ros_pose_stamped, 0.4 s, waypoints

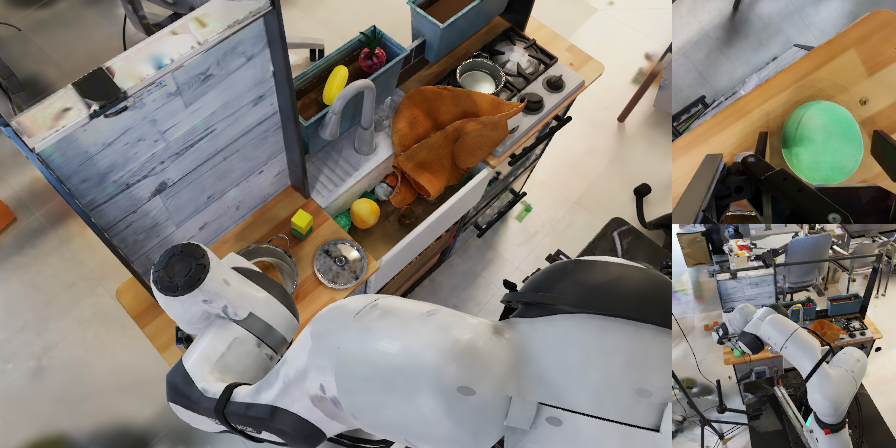R 635 334 32, 0 0 -100, 54 84 0, 84. Camera 345 360 944, 34 -30 -89, -67 -74 0
pose: {position: {x: 0.6350, y: 0.3342, z: 0.0315}, orientation: {x: 0.279, y: 0.960, z: -0.001, w: 0.000}}
gripper: {position: 0.0837}

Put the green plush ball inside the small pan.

pose: {position: {x: 0.6344, y: 0.3337, z: 0.0337}, orientation: {x: 0.276, y: 0.961, z: -0.002, w: 0.000}}
gripper: {position: 0.0220}
